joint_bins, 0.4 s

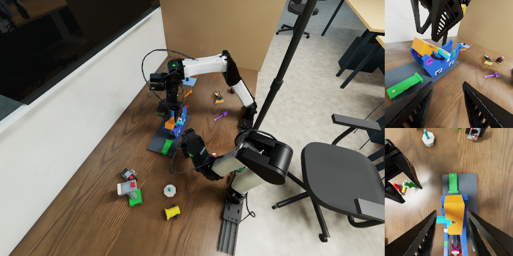R joints 28 126 123 -76 -22 -58, 382 28 168, -2 40 -91, 100 -2 -3, 53. L joints -15 79 10 50 39 0, 273 71 117, 55 -79 -26, -77 -60 20, 52. Camera 117 508 782, 19 -59 -79, -95 -31 0

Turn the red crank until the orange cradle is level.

128 128 129 126 128 126 141 128 128 128 128 128 128 140
